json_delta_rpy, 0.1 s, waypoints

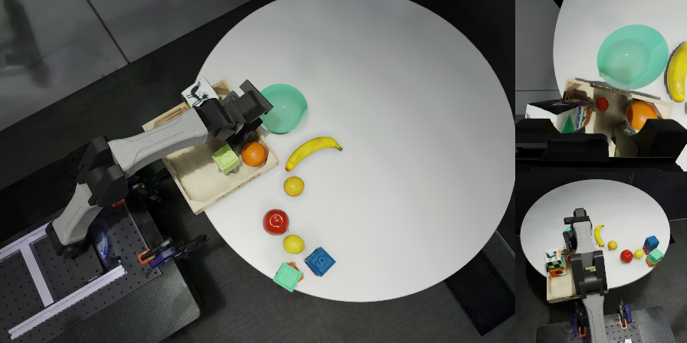R 494 75 123, 30 36 -88, 28 -92 -28, 59. Camera 394 -290 1123, 11 21 -97, 87 -49 -1

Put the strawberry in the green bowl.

{"arm": {"position": {"x": 8.3, "y": 3.8, "z": -25.0}, "rotation": {"roll": 1.2, "pitch": 0.6, "yaw": 0.8}, "grip": 0.79}}
